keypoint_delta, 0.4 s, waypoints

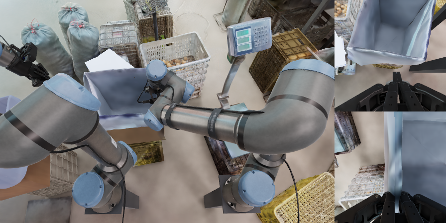R -63 832 554, -4 95 31, -99 0 -13, 5. L -509 680 504, 45 89 1, 30 -14 -94, 1. Camera 1733, -2 88 47, 100 2 0

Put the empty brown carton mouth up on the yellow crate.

R497504502493500500504500501 L500500500
